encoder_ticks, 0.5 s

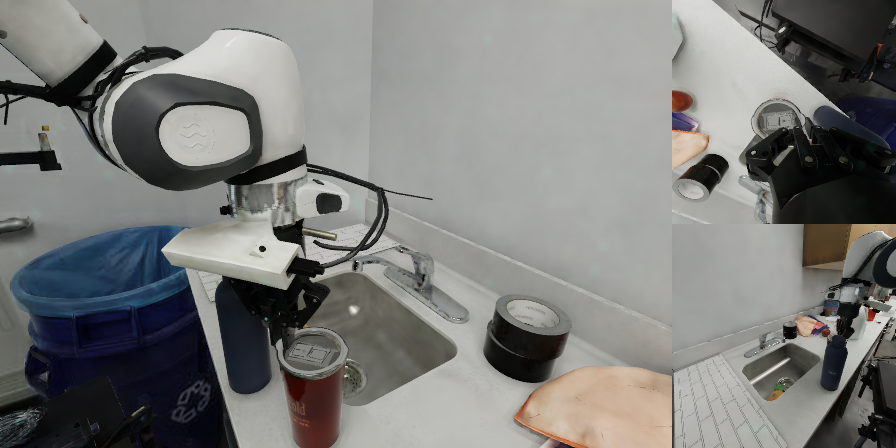R joints 2 -18 -10 -161 -5 144 -25, 365 -41 152, 1 0 -100, -39 92 0, 14. Camera 173 -342 447, 65 67 -36, 71 -70 -1
2076,1839,1936,214,1987,3684,1762,14

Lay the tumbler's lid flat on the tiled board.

2074,1760,1942,238,1981,3576,1767,0
